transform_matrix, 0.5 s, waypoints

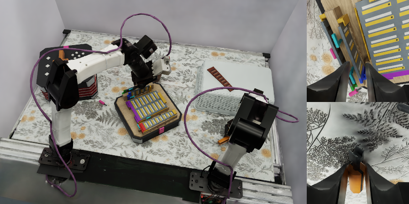R 215 -359 14, -1 0 -100, -79 -61 0, 20. L 333 41 145, 23 -31 -92, -94 -33 -12, 19. Camera -328 -114 988, 56 9 -82, 17 -98 1
right matrix: 0.608 -0.794 -0.008 0.215 -0.794 -0.608 0.005 -0.359 -0.009 0.004 -1.000 0.014; gripper: 0.020
left matrix: 0.271 -0.936 0.225 0.333 -0.890 -0.333 -0.312 0.041 0.367 -0.116 -0.923 0.145; gripper: 0.019

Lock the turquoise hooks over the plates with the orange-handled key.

right matrix: 0.533 -0.846 0.023 0.230 -0.788 -0.487 0.375 -0.267 -0.306 -0.218 -0.927 0.112; gripper: 0.000
left matrix: -0.588 -0.785 0.195 0.284 -0.755 0.445 -0.482 -0.031 0.292 -0.430 -0.854 0.202; gripper: 0.036
